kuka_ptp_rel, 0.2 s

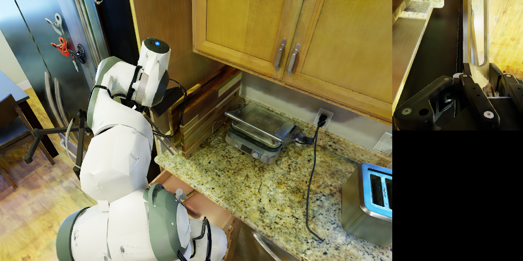R joints 20 -39 25 -135 35 113 -61, 231 394 432, 1 40 -92, -100 -6 -3, 25. Camera -203 -220 1051, 55 45 -70, 62 -78 -1

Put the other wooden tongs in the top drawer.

PTP_REL {A1 -0.84, A2 2.40, A3 3.45, A4 -3.05, A5 -0.58, A6 3.42, A7 0.30}
GRIP(0.1)
